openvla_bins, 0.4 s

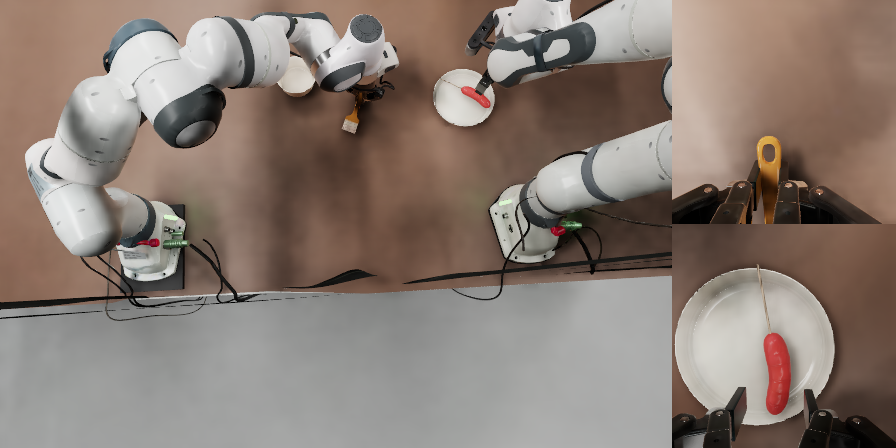R 421 -395 1116, 0 19 98, 60 -78 15, 51. L 74 -377 1183, 3 11 99, 92 38 -7, 17. Camera 1116, 0 -17 -98

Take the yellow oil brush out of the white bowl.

128 128 128 128 128 128 144 128 128 128 128 128 128 0
